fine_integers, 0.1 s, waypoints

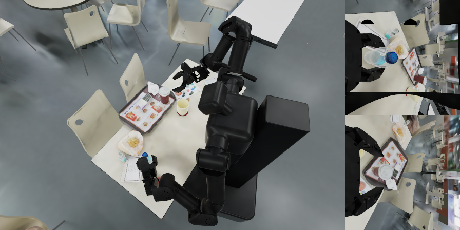R 373 -315 189, 75 19 -64, 24 -97 0, 107. L 369 222 115, 42 -63 -65, -83 -56 0, 66. Camera 92 585 1312, 15 -50 -85, -96 -29 0
37335,-31497,18920,-27326,-3382,-12830,10714,36851,22191,11537,22503,-11889,10298,6628

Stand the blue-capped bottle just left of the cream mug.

37383,-31517,18930,-27294,-3349,-12779,10778,36882,22122,12995,22452,-11896,10479,4942
